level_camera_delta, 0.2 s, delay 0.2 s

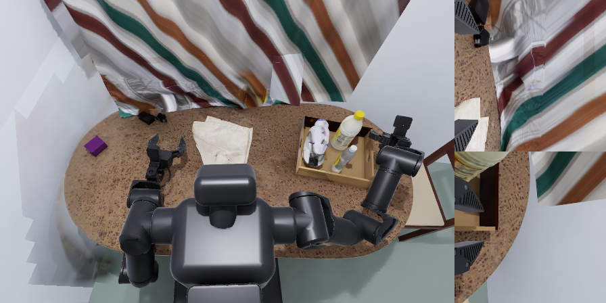R 682 1055 645, 15 68 72, 98 0 -20, 41. L -266 1068 652, 11 26 96, 99 1 -12, 108. Camera 1206, -1 88 47, 100 1 0

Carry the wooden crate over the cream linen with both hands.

R503514505499501500499
